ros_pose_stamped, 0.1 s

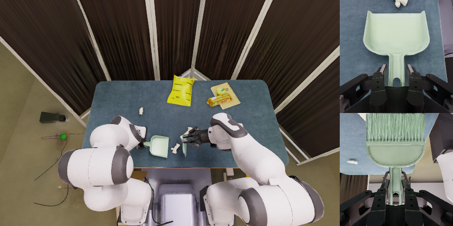R 296 -41 205, 4 85 -53, -100 4 0, 20. L 308 214 72, -3 -34 -94, -100 5 1, 35. Camera -91 31 1247, 47 2 -88, 3 -100 -1
right_pose: {position: {x: 0.2957, y: -0.0407, z: 0.2047}, orientation: {x: -0.605, y: 0.630, z: 0.335, w: 0.352}}
right_gripper: {position: 0.0201}
left_pose: {position: {x: 0.3082, y: 0.2141, z: 0.0724}, orientation: {x: 0.681, y: -0.712, z: 0.115, w: 0.128}}
left_gripper: {position: 0.0350}

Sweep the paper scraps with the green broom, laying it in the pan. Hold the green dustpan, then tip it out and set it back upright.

right_gripper: {position: 0.0000}
left_pose: {position: {x: 0.3071, y: 0.2124, z: 0.0754}, orientation: {x: 0.680, y: -0.712, z: 0.119, w: 0.127}}
left_gripper: {position: 0.0000}
